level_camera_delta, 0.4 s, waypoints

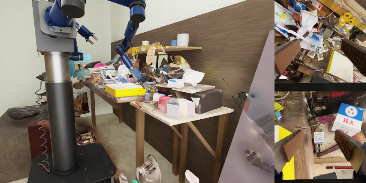R 65 198 1181, 56 81 17, 29 0 -96, 61. L -412 -183 1669, 68 64 35, 68 -38 -63, 75. Camera 261, 0 18 98, 100 0 0

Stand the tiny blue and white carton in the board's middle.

R499522501500501500491 L500500500500500500500
